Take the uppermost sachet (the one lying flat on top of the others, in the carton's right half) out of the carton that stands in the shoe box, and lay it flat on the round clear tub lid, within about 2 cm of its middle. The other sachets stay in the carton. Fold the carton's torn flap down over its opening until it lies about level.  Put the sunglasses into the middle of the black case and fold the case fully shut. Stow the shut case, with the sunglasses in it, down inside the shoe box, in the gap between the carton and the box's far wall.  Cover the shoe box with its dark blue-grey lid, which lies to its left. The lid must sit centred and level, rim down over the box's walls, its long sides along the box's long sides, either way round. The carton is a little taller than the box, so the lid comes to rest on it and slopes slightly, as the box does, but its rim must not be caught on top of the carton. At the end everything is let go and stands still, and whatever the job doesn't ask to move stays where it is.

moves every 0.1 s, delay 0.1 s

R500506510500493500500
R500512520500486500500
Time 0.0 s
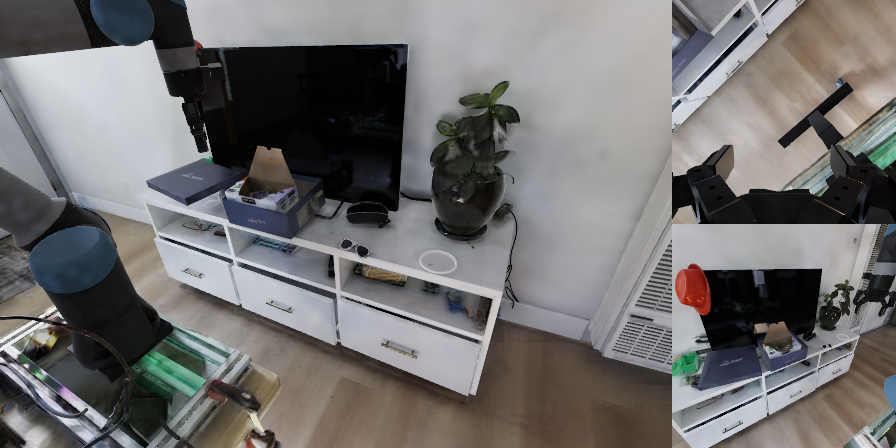C531 R424561438500600500535500406085

R500525543500471500500
R500537562500457500500
R499548579500446500500
R498555591499438500500
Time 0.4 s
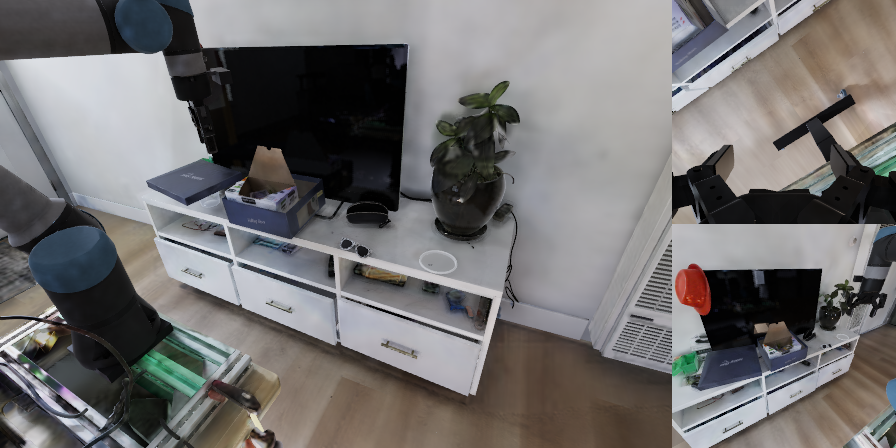C531 R425566447501600501553500415085

R498559597499433500500
R497561601499431500500
R497562602499430500500
R497563602500430500500
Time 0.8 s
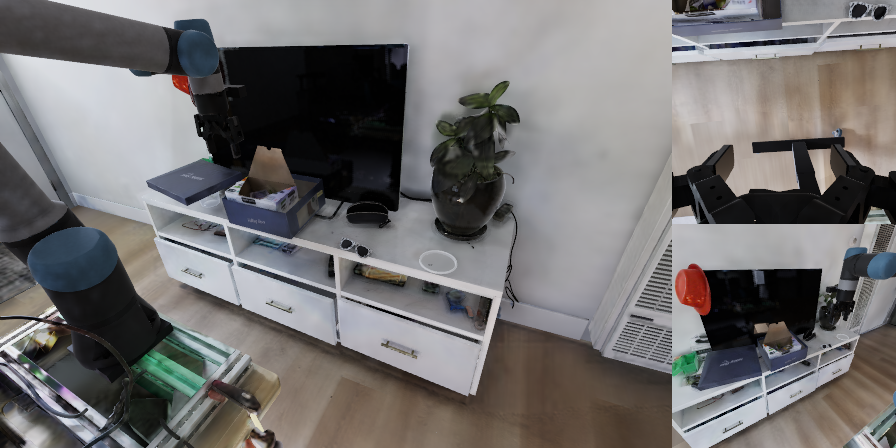C531 R425579469500600500589500455085

R497563602500430500500
R498563602500430500500
R498563603499429500500
R498563603499429500500
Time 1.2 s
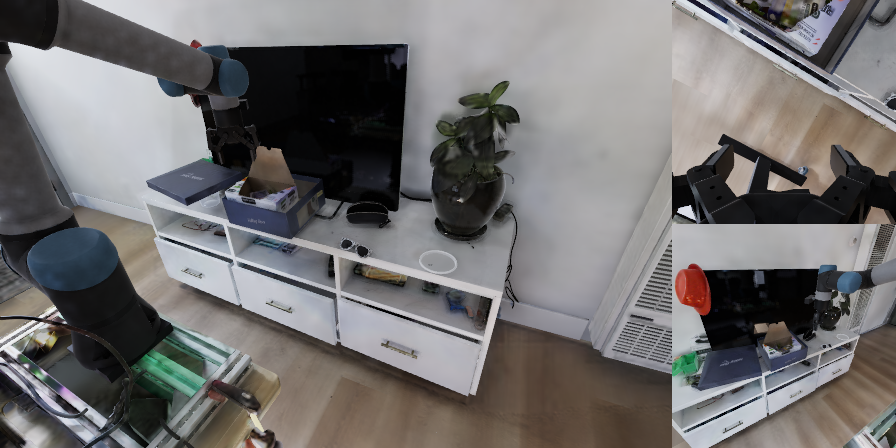C531 R424593494500600501599499512085

R498564603499429500500
R498564602499430500500
R498561597499433500500
R498558591499437500500
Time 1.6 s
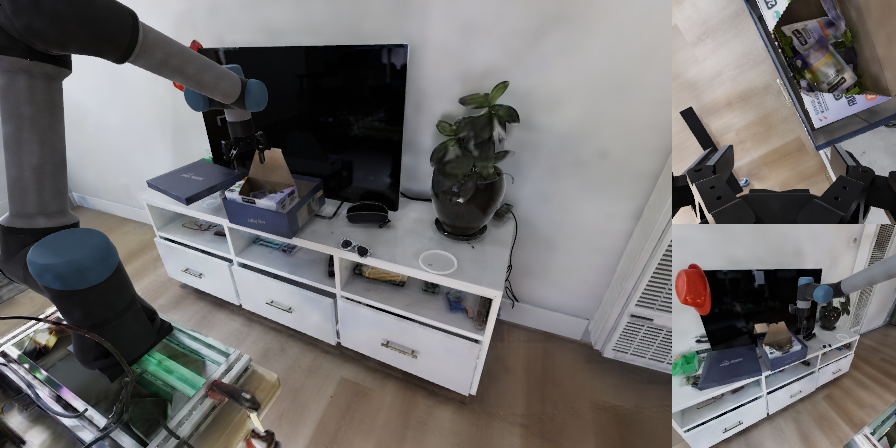C531 R424608519500600500576500565085

R498551579500445500500
R498545569500452500500
R498535553500463500500
R498528541499471500500
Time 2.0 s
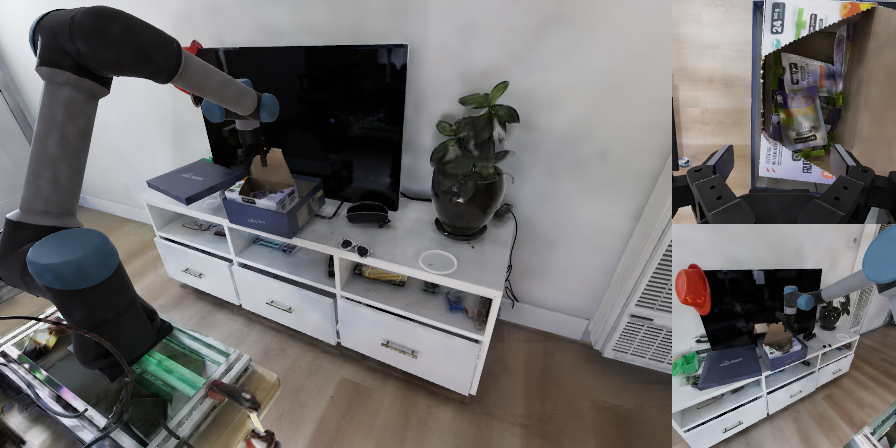C531 R424620539500600500537499593085

R498519526499481500500
R498513515499488500500
R498508507499494501500
R499506503499497501500
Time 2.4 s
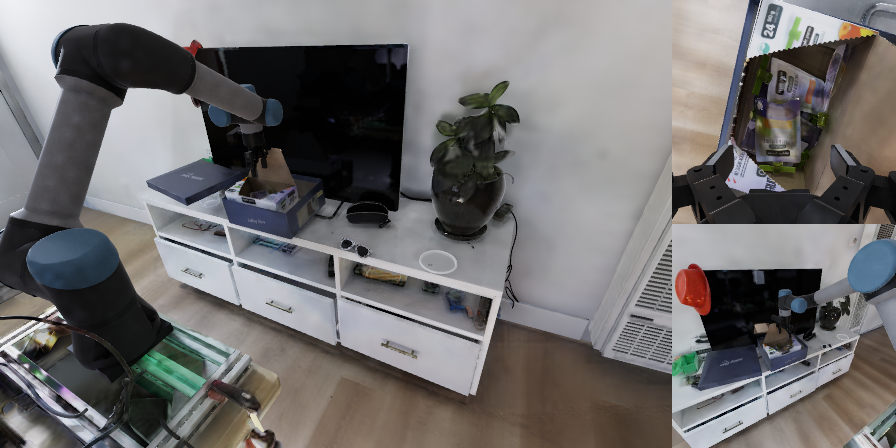C531 R424624547501600501519499598085

R499504501
R499504500
R499503499
R499502499
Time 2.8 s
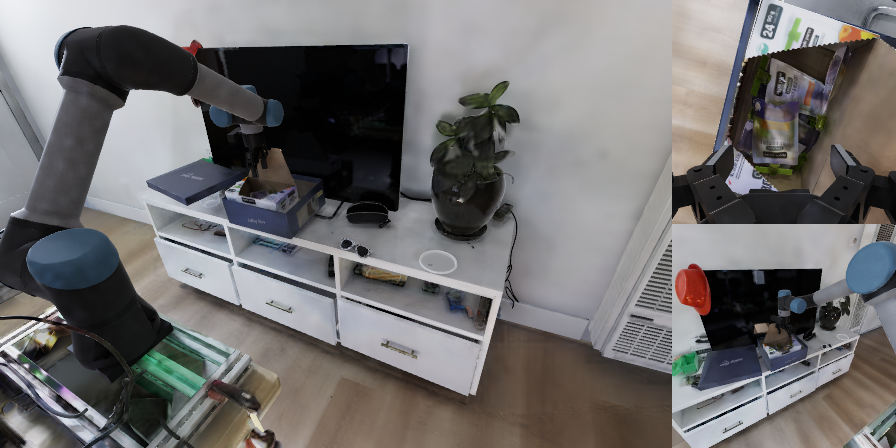C531 R424625548500600500517500599085

hold
hold
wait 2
R500511498500501499493
R500522495500502499493
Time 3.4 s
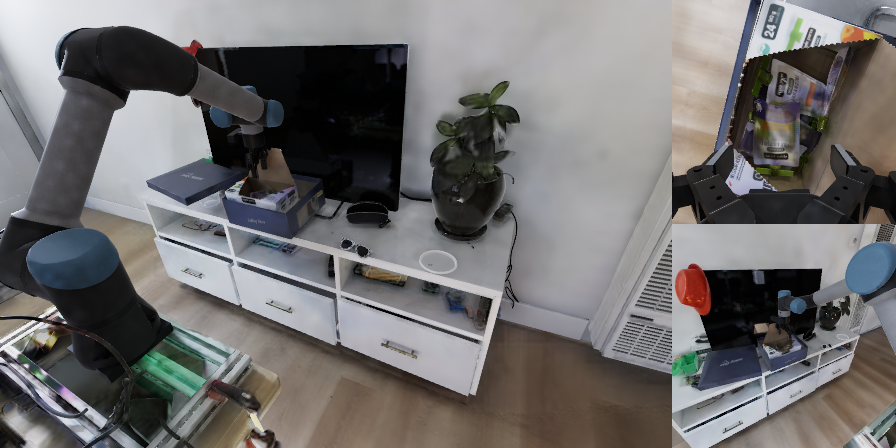C531 R424626547500600500517500599085

R500540493500504500484
R500555491500505500484
R500561492500504500487
R500563493500503500490
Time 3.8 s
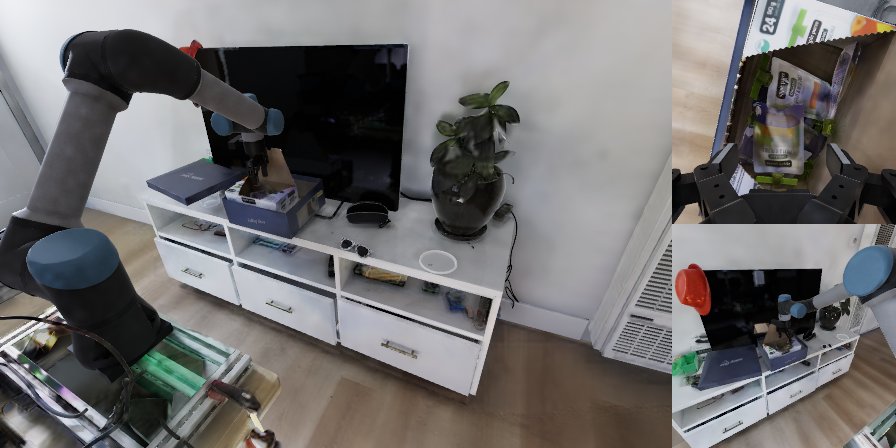C531 R423634546500600500519500598075

R501556495500502500495
R501549497
R502539498
R502533498
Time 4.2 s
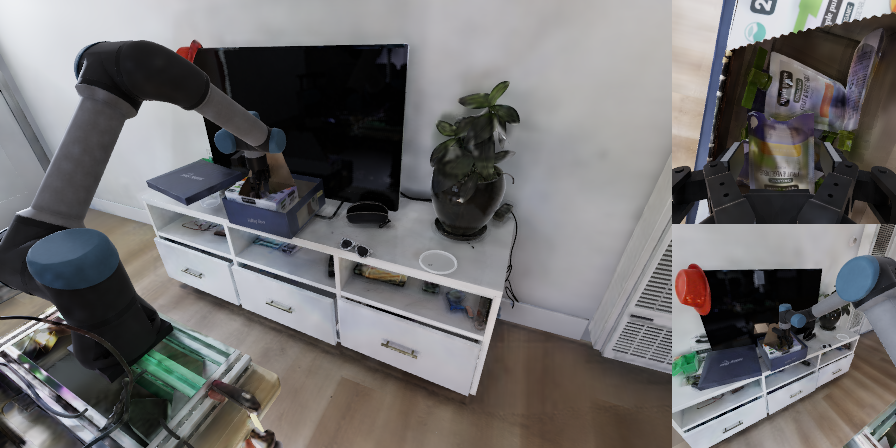C531 R423647545500600500521500598068

R502523498
R502515498
R501509498500500500460
R501506498500500500460
